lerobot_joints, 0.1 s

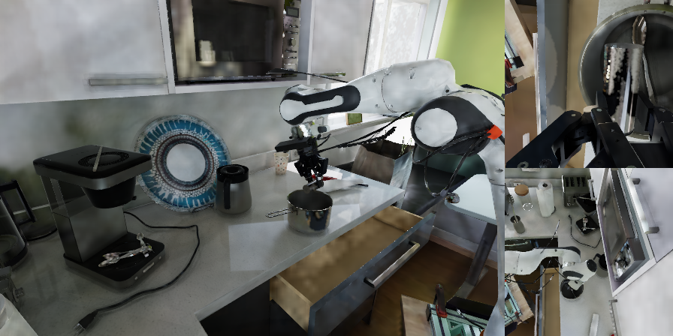R joints -30 22 -3 -81 -3 84 80, 485 -325 171, -33 13 -94, 86 -37 -35, 33. Camera 323 539 561, 40 -84 -36, -90 -43 0
{"j1.pos": -29.8, "j2.pos": 22.1, "j3.pos": -3.0, "j4.pos": -80.6, "j5.pos": -2.5, "j6.pos": 83.7, "j7.pos": 79.5, "grip.pos": 37}

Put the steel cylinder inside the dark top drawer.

{"j1.pos": -30.4, "j2.pos": 17.0, "j3.pos": -3.2, "j4.pos": -88.1, "j5.pos": -4.0, "j6.pos": 88.2, "j7.pos": 71.0, "grip.pos": 0}
